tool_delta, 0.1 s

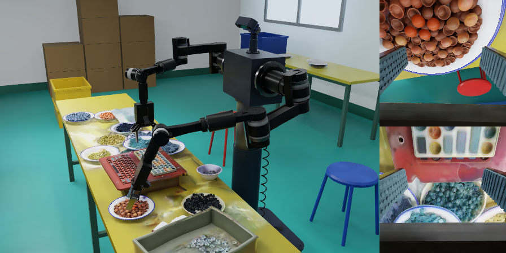R -234 755 1854, 0 100 1, -89 0 -45, 83. L -254 841 1372, -41 91 -5, 12 0 -99, 83. Camera 899, 0 34 94, 100 0 0

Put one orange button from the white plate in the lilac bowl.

R500500500500500500502 L494502503505498510501
